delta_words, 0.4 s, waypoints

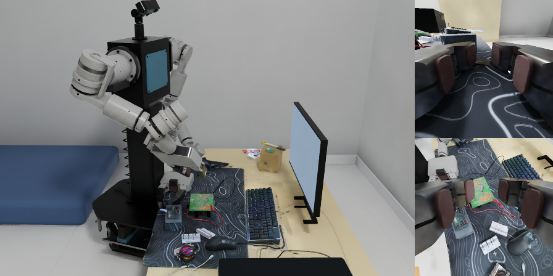R -50 703 1492, 28 67 69, 92 3 -40, 50. L -198 945 1664, -18 8 -98, -98 3 18, 38. Camera 962, 0 34 94, 100 0 0

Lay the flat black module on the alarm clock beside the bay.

R right 0 close 1 L down 1 tipaway 0 close 14
